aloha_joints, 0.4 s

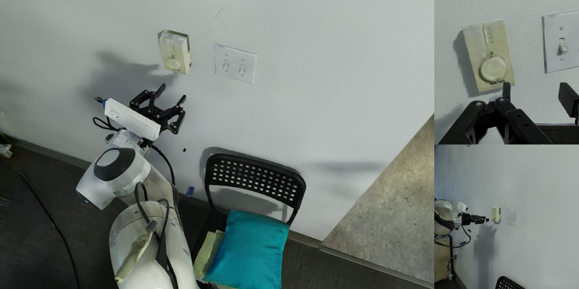R joints 13 12 24 -114 -118 121 -42, 683 302 467, 98 -21 -3, -22 -97 -15, 58. Camera 132 20 1243, 48 14 -86, 29 -96 0
[0.230, 0.209, 0.424, -1.989, -2.062, 2.111, -0.731, 0.67]

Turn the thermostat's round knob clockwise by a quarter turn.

[0.219, 0.230, 0.410, -1.962, -2.149, 2.174, -0.759, 0.66]
